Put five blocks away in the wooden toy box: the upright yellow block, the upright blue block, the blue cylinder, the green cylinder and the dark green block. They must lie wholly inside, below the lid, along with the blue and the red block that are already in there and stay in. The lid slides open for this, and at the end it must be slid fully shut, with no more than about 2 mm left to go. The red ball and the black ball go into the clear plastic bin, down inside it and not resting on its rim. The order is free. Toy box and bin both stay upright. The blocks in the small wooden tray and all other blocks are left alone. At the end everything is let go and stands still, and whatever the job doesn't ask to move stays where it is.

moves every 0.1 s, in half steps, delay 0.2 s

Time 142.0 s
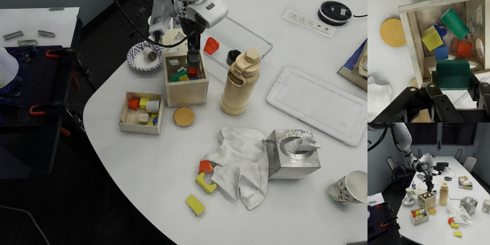C563 R509639379508600501502499600040e417497369

R502490531499496505490
R501490530499496505490
R498488524499498505490
R495486519499498505490
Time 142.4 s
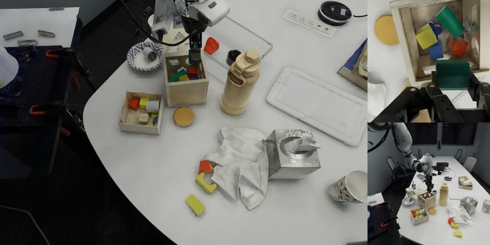C563 R510640382508600501500499600040e418498370

R493486516497500506490
R492484514497500506490
R492484514499500505490
R492484514
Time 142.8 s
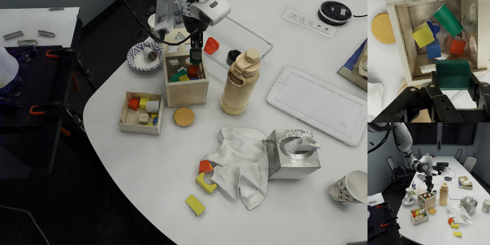C563 R511640383508600501500499600040e419499370

R493484511
R492486507
R494488501
R495490496
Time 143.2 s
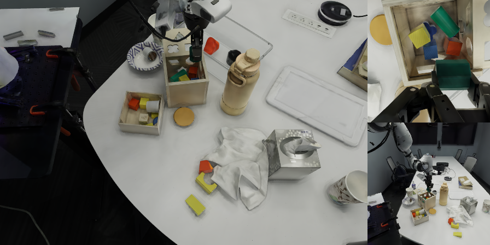C563 R510640385506600501499499600040e419499371

R496492493
R495496496
R495500499
R494502501
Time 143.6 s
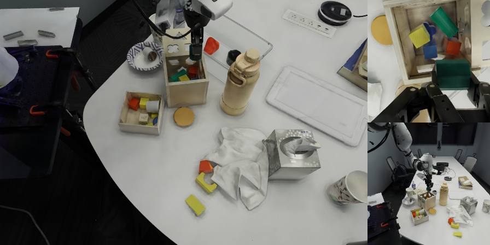C563 R510638385505600500500500600040e418498371

R494502501
R497500502
hold
hold
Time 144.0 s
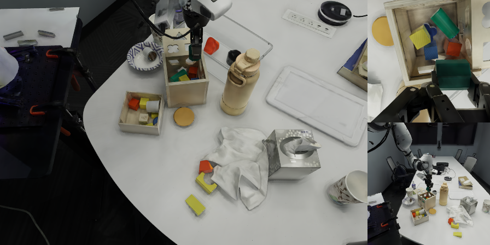C563 R510638385505600500500500600040e418498371

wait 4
R508526502500500496490
R514550504499500491490
R515578503499500491490
R514600504500500493490
R514596501
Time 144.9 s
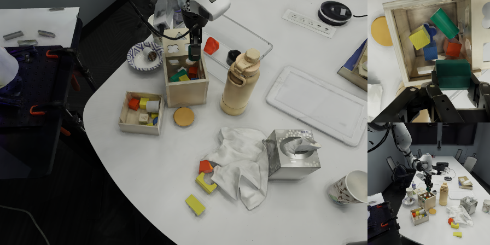C563 R510640385507600500500500600040e418499372

R517590501
R520576502
R525564504
R525550504
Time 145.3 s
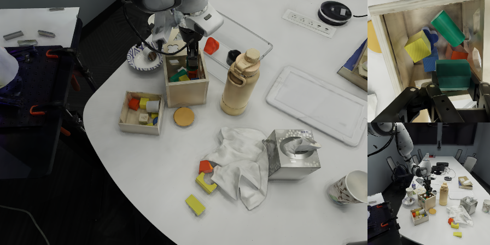C563 R508652385508600500499500600040e423504373

R525544504
R524540502
R523538503
R523538503
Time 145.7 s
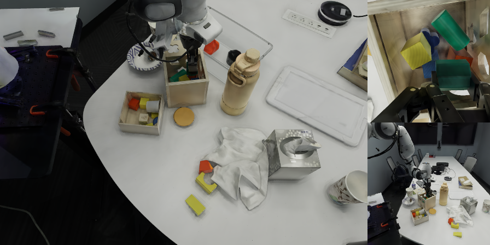C563 R508657385508600500499500600040e426508373

R521538504
R515532503
R508526502
R510520501
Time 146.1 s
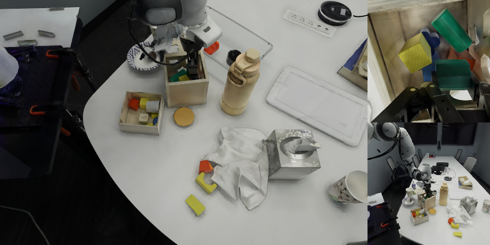C563 R509660385508600500499500600040e427510373

R510516501
R510516501500500496514
R510516501500500496509
R510516501500500496509
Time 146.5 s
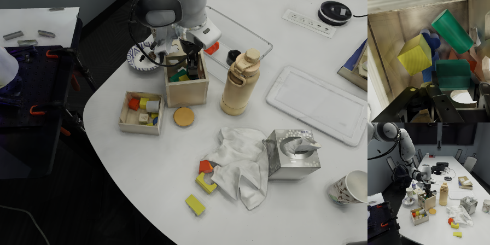C563 R509661385508600500499500600040e428511373

R508516502
R505516501
R505512501
R505506501
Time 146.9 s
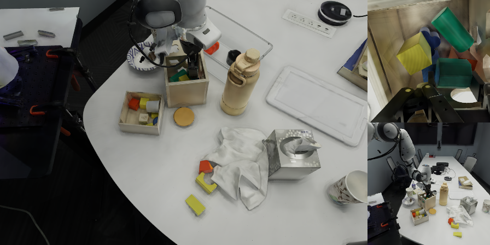C563 R509662385509600501499499600049e428512373

R507502500
R507498500
R506498499
hold
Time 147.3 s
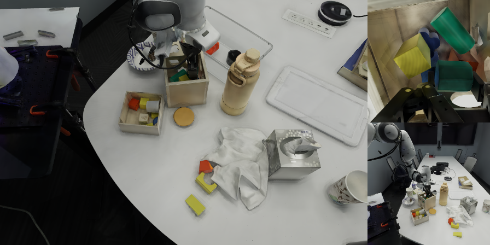C563 R509663385510600501500499600049e429513374

hold
hold
hold
hold
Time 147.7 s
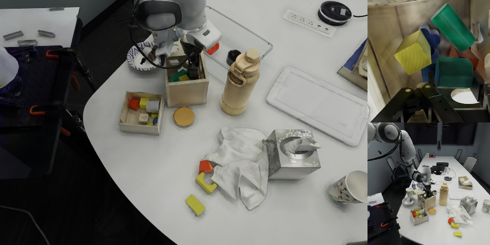C563 R510663385510599500499500600049e428512374

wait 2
R488482500
R478466502
R474436504
R469410507
R465408528500482504500
R460418547500466507500
R454438560500452507494
R447458564500446507494
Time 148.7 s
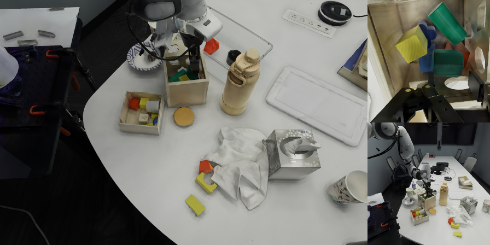C563 R510655387511599500496500600049e425508374

R444472559500442507489
R445478553500440507493
R449480547500440507489
R452478545500440507494
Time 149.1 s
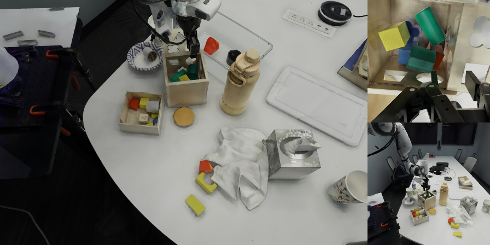C563 R506650397509600502472501596039e422503374

R454476541501440506490
R456476540501440506494
R455476538499438505490
R455478538499438505494
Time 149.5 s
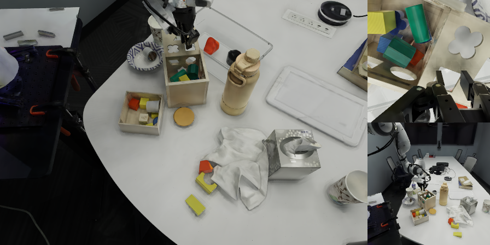C563 R502650405507600503446501584026e421503375

R456478540499438505490
R456480540499440505494
R458480539499440505490
R460480538499440505494
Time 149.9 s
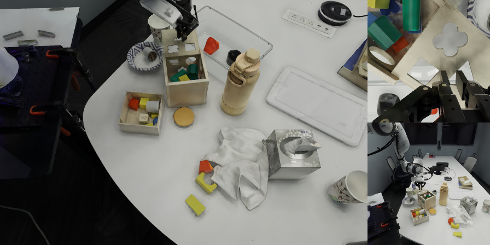C563 R498649413505600503424501565015e421502375

R461482540499440505490
R462484541499440505494
R464486545499438503495
R465490546499438503500
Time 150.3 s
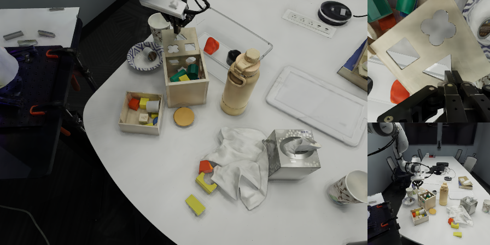C563 R493649420502600503409501541003e421502375

R466498548499442503500
R466504545498446504500
R470508539498454504500
R478514529500464504500
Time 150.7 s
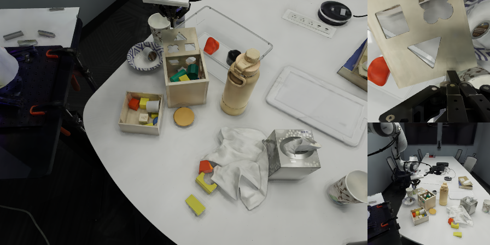C563 R489648427502600502401501514000e421502377

R485516523500472504500
R491516517499476503500
R493516516499478503500
R494516517501480502500
